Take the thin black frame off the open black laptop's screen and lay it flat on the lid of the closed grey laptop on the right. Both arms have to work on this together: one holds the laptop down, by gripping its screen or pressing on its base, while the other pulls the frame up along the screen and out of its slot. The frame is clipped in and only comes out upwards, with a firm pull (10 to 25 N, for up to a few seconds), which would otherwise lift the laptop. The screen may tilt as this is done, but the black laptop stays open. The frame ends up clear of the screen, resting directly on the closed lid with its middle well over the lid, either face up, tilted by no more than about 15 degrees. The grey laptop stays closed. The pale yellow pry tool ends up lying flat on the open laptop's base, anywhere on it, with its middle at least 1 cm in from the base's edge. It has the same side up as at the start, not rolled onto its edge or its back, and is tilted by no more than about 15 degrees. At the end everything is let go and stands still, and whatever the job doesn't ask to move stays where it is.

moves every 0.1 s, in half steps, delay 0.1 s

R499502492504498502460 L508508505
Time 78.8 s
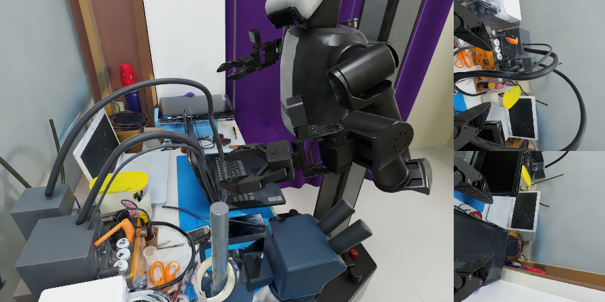C532 R491592544412526461459496591093e633557561 L494594374404527511512501599092e617615398

R498504482507496507460 L517514508500502498500
R494504459513490513460e488492527 L536536521501504492500e571464518
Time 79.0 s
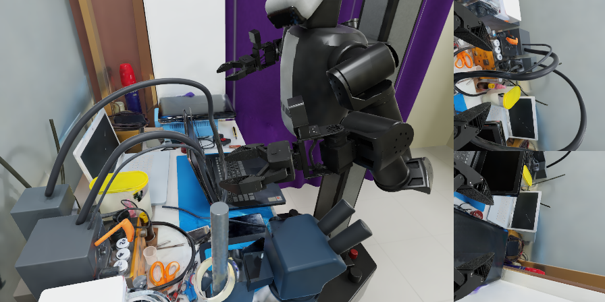C532 R491593544412526461458493590081e633557561 L494594375404527511512501599092e619614400

R493506445516486520474e480492540 L552550529497506488500e598442527
R494520427522478520490 L561576540498508482460
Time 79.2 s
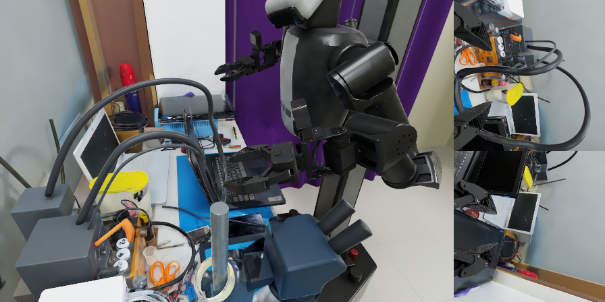C532 R490592539412522459455484588053e632558564 L498597377405530513514501599092e625610402

R491522419526478524500 L560586552498508482460
R488514411527476531500 L550594565500508482460e592410530
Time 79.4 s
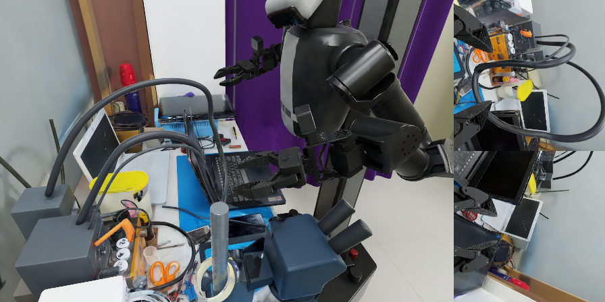C532 R490595532413520454450472582047e629560567 L504605380407535514516503599079e635604406

R488514411527476531500e453544550 L542596574502510482460e578406505
R488516413528476529500e445542555 L535598577502516480460
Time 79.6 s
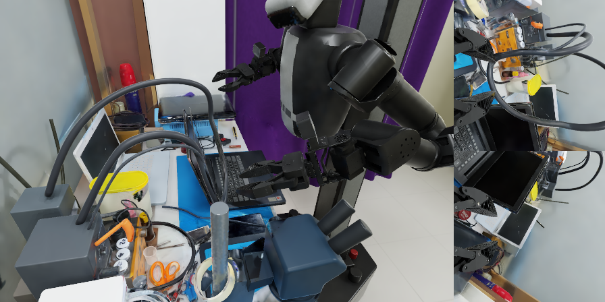C532 R488596521416515448448454572047e624566572 L509616388411541517520503598046e644594408

R490518409530474529500 L527592581500518482460
R488514413528476529500 L510578587497522484468e507464426
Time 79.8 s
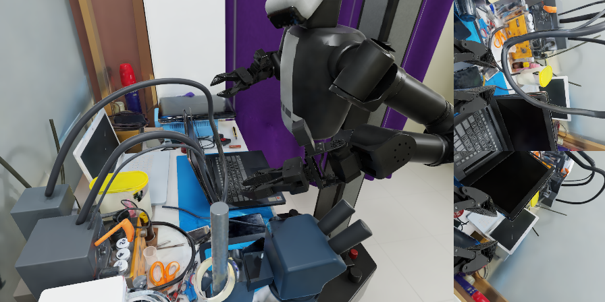C532 R487598514419513444447444564047e620570576 L511623393413546520524502597025e647589406

R490512415528478529500 L499570596497528484482e485484398
R490514413528478529500 L491562598493536483500
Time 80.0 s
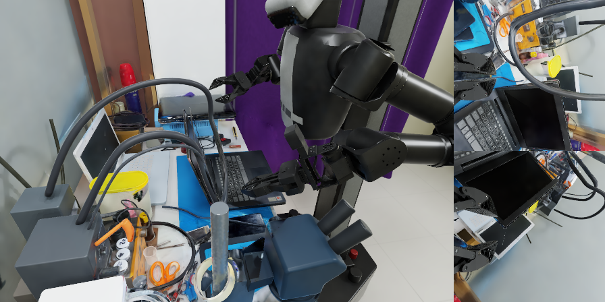C532 R486600506422511438449432553047e614575580 L512630402418551526531502595002e647586400

R490514411530476529500 L483556595491536483500
R488514411530474529500 L478550594491536487500
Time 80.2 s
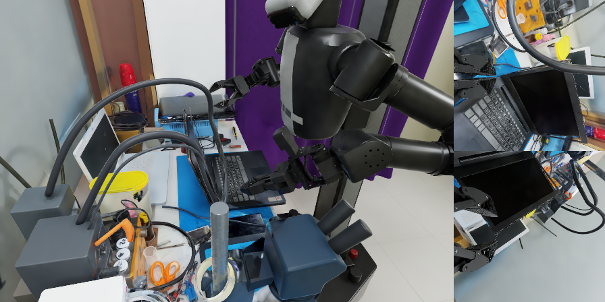C532 R485602495427511432454420537047e604581585 L510638413427559535545502589000e641589387

R488512411529474531500 L478548594493536487500
R488514411529476531500 L482550593493536487500
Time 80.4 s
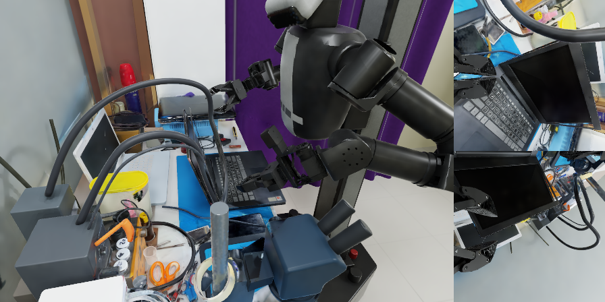C532 R483604486432511427460411524047e595586587 L508643422435563542556502583000e631594378

R490514411529476531500 L478548594491536487500
R493510421526478526500 L480546585491532487500
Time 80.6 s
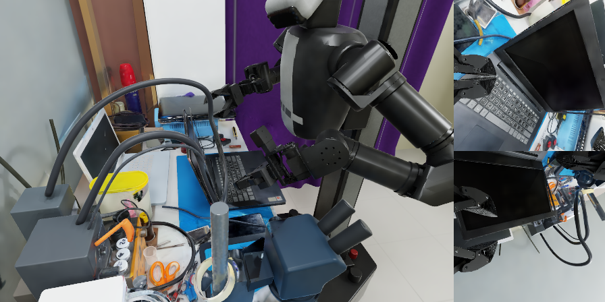C532 R483605480436512424467407514047e587589588 L507647429441566546563502578000e622597373

R492508433522482522500 L481538577493530491500
R492504453515488515500 L487528553497522494500
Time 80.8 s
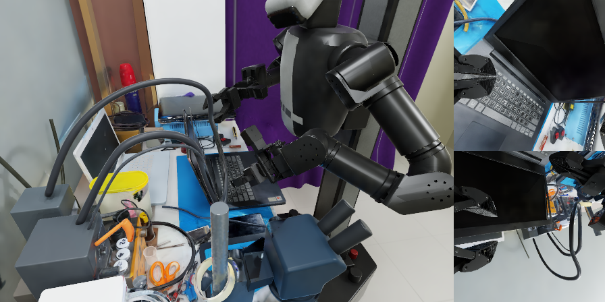C532 R482606472440514421474403502047e580593588 L505652437449570550571501570000e610602369

R495502469509492509500 L493518534498514496500
R497502486504496504500 L497510514498506498500
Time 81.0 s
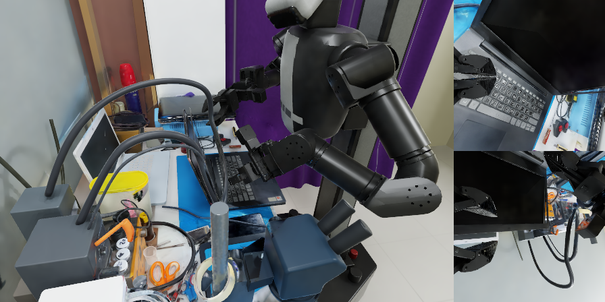C532 R481607468443515419479402496047e575596587 L504654442455571553576500565000e603604368

R501500494 L502504504
hold
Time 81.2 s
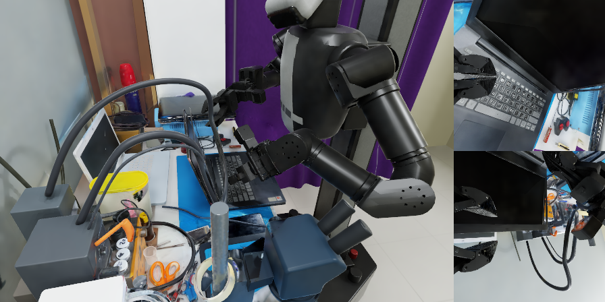C532 R481607467443515419480402496047e574596587 L503655443455572553577500564000e601604368

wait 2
R489504483 L496506504
R477508466 L489512509
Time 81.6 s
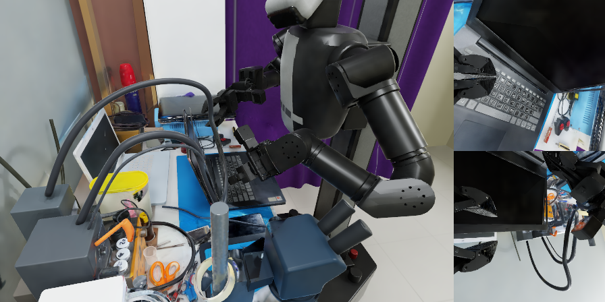C532 R481607466443515419480402496047e573597586 L504655443455572553577500564000e601605368

R464506453 L478518516
R458506448500502502500 L474522522
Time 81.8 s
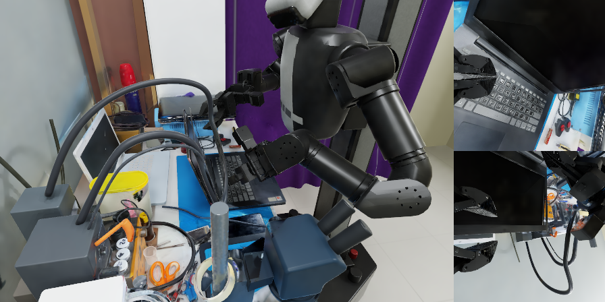C532 R477608461444515419480402495047e570603581 L502657444456572553577500564000e599606369

R466504455 L474522522
R477504466 L478520520
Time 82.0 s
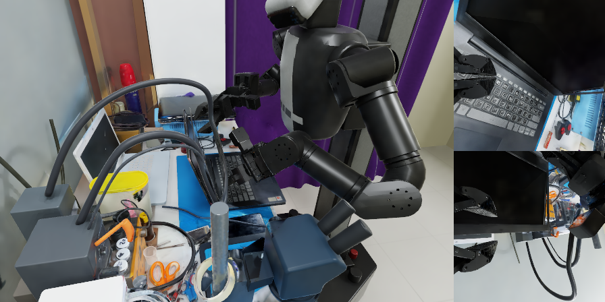C532 R474609458443515419481402495047e567606577 L500659446456572553577500564000e597607370

R482502476 L487516513
R484502480 L493512507
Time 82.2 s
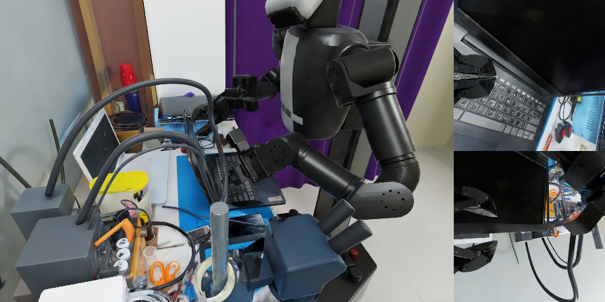C532 R472609454443515419481402496047e565609573 L498661447456572553577500564000e595609371

R491502489 L496508502
R496502498 L496506502
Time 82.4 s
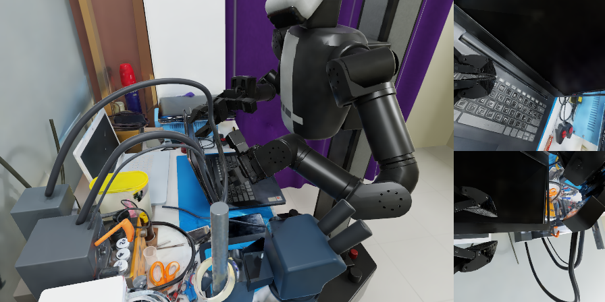C532 R471609453443515419481402496047e564610572 L497662447456572553577500564000e594609372

R498500500502500498460 L498504502
R498500500500500500460
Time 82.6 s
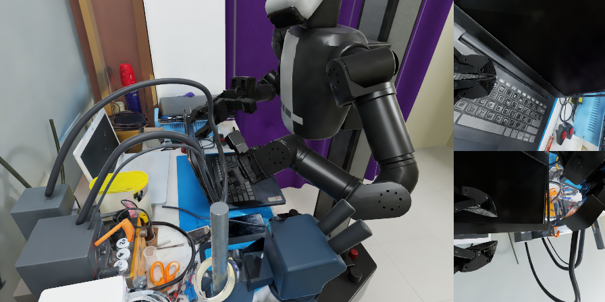C532 R471610453443515419481402495043e563610571 L497662447456572553577500564000e594609372

R500496500498500500461
R502498500500500500480
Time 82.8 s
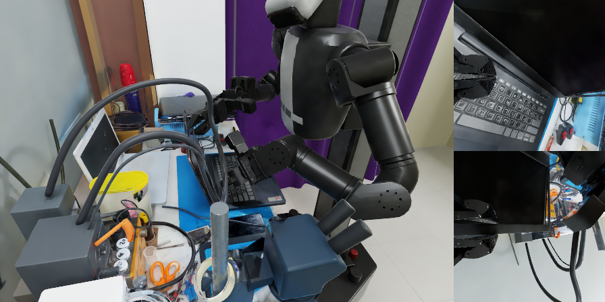C532 R471610453443515419481402495020e563610571 L497662447456572553577500564000e594609372

R502496500500500500481
R500498500500500500481
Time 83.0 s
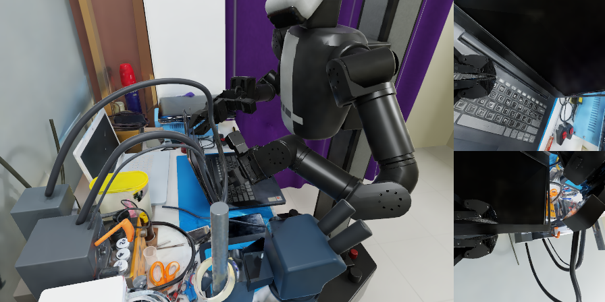C532 R471610453443515419480402495020e563610571 L497662448456572553577500564000e594609372

R500498500
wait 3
L500502500
R500496500 L500506500
R500494500 L500506500
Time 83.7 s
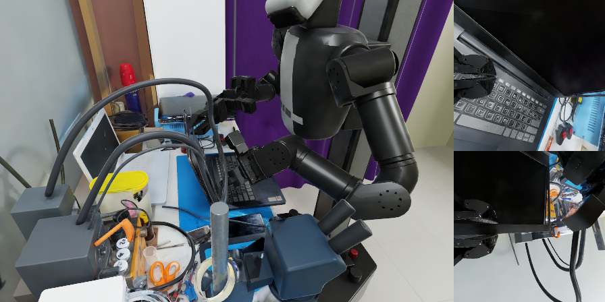C532 R471610453443516419480402495020e563610571 L497662448455572554577500564000e594609372

R498492500 L502508500
R498490500 L502508498
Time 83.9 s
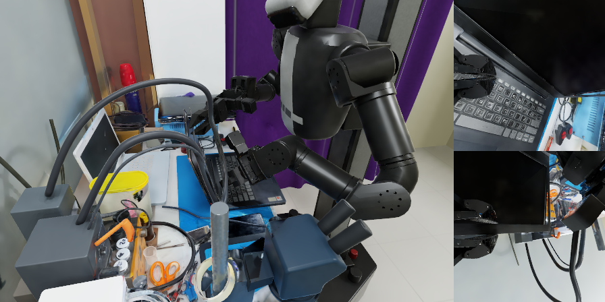C532 R471610453443516419480402495020e563610571 L497662448455572554577501564000e594609372

R496488498 L502508498
R496486498 L504508498
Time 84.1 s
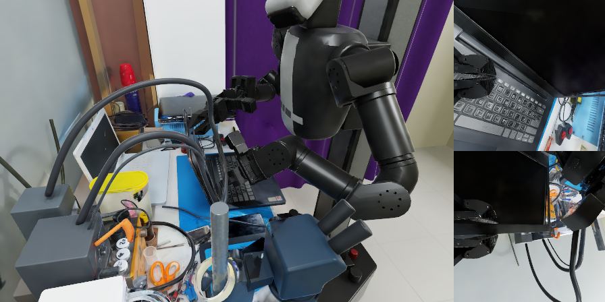C532 R471610453443516419479402495020e563611571 L497662448455571554577501564000e594609372

R496484500 L504508498
R498486500 L504508498
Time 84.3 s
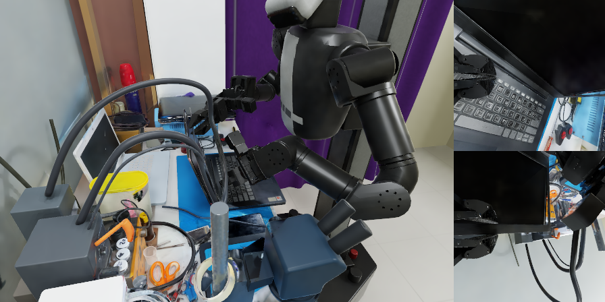C532 R471610453443517420479402494020e563611571 L497662448455571554577501564000e594609372

R498486500 L504508498
R496486500 L504508498
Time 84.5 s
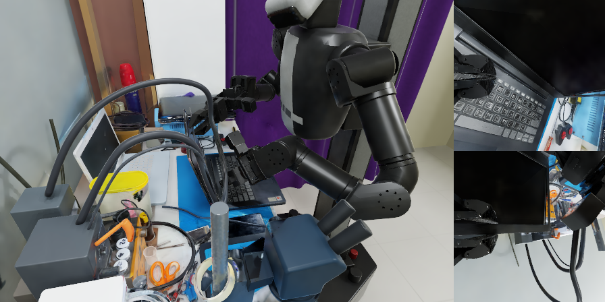C532 R471610453443517420479402494020e563611571 L496662448455571554577501564000e594609372

R496486500 L504508498
R498486500 L504508498
R498486500 L504508498
R498488500 L504508498
R498488498 L504508498
R498488498 L504508498
R498490498 L504508498
R498492498 L506508497
R500492500 L506508497
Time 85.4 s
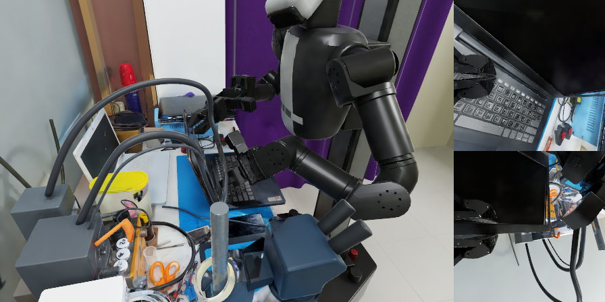C532 R471609453443517420479402494020e563611571 L496662448455571554577501564000e594609372

R500494500 L506510499
R500496500 L506510499
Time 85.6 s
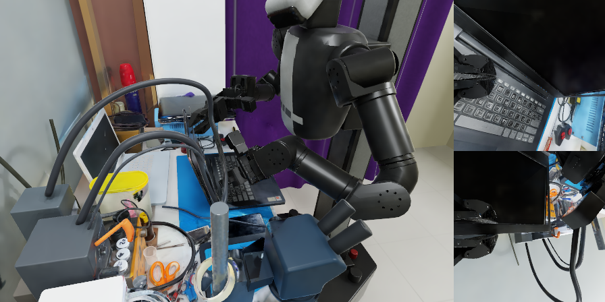C532 R471609453443516420480402494020e563611571 L496662448454571554577501564000e594609372

L508510497
L508510497
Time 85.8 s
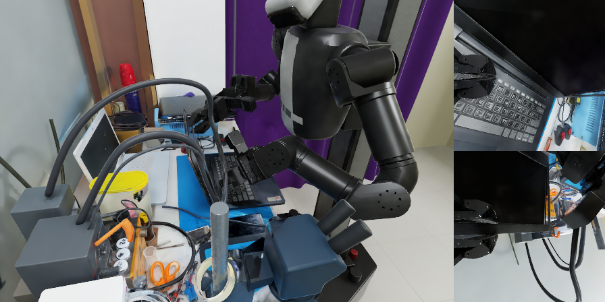C532 R471609453443516420480402495020e563611571 L496662448454571554577501564000e594609372

L508510497
R500498500 L508510499
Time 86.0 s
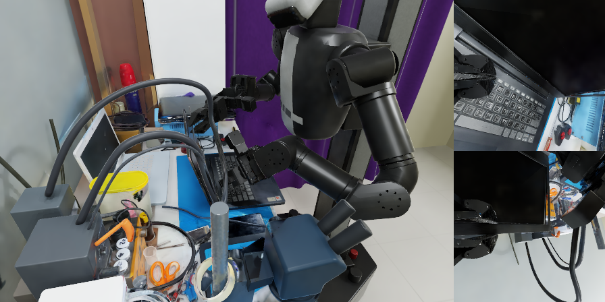C532 R470606453443514419482402496020e563611571 L496662448454571554577501564000e594609372

R502532500507500493490 L506508499
R502538502507500493490 L506508499
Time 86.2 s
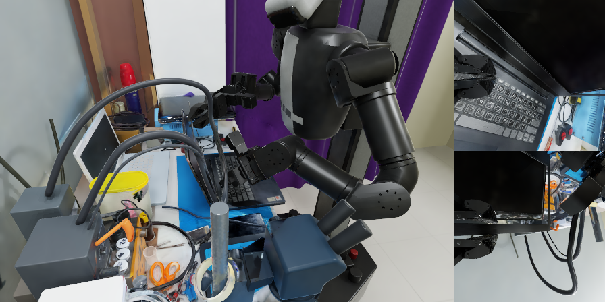C532 R470604452442513419482402497020e563611571 L496662448455571553577501564000e594609372

R502526502 L506508499
R502522502 L506508499
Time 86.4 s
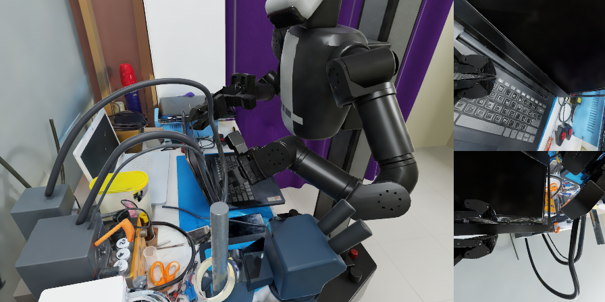C532 R470605452442513419482402497020e563611571 L496662448455571553577501564000e594609372

R504518500 L506508499
R504516500 L506508499
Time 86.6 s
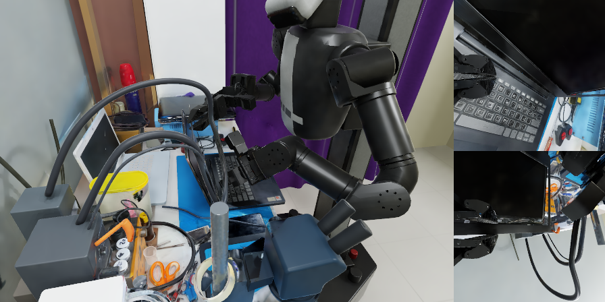C532 R470605453442513419482402497020e563611571 L496662448455571553577501564000e594609372

R502514500 L506508499
R502512500 L506508499
R502512500 L506508499
R502510500 L506508499
R502510500 L506508499
R502510500 L506508499
R502510500 L506508499
R502510500 L506508499
R502510500 L506508499
R502510500 L506508499
R502510500 L506508499
R502510500 L506508499
R500496498 L506508499
R496482498 L506508499
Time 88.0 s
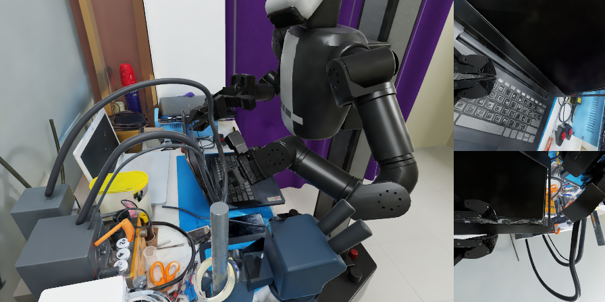C532 R470606453442514420481402496020e562611571 L496662448455571553577501564000e594609372

R490450497 L506506499
R484420499 L506506499
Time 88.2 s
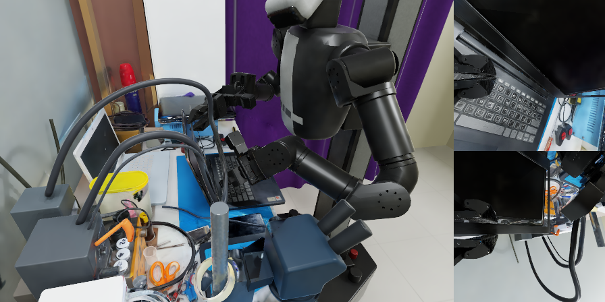C532 R470605452444518419479403493020e561611570 L496662448455571553577501564000e594609372

R476406518492502497490 L510494497
R473410538487504491490 L513484493
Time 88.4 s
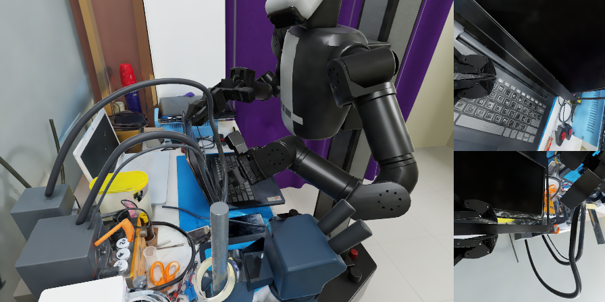C532 R469599452444518419477403494020e559612569 L497662448455572553577501564000e594609372

R468430571482506480490 L515464489
R470444592476506472490 L513450485
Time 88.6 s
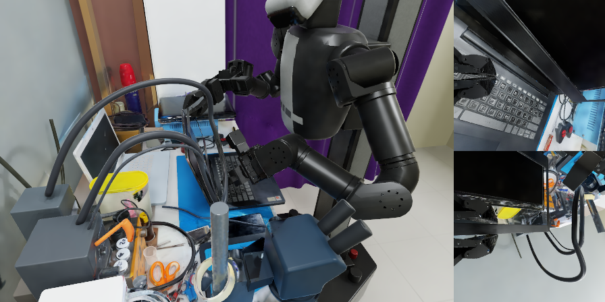C532 R467592457445518419471404499020e558611570 L498661447456572553577499564000e595609372

R464454609477508466490 L522448474
R464454613477508466490 L531450463
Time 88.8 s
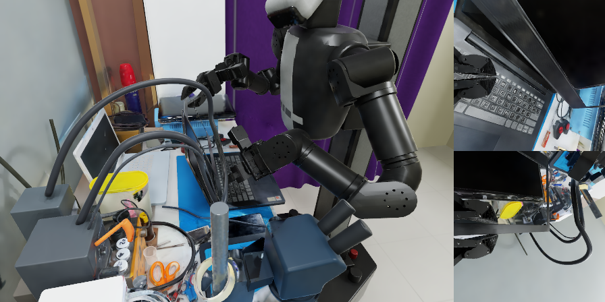C532 R465589466447519418458409507020e559609573 L500656446456572554577499564000e597607370

R468462610479514470490 L545458446
R471474604481520470490 L552462438
